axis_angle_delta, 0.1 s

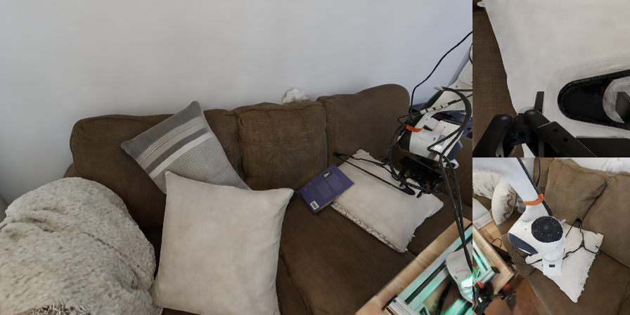R 312 -406 176, -1 1 -100, 100 -9 -1, 76. Camera 67 704 859, 69 -44 -57, -51 -86 5

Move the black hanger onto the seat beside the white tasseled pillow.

position: 0.0 -0.3 -0.4; rotation: -0.24 -0.16 0.96 1.7
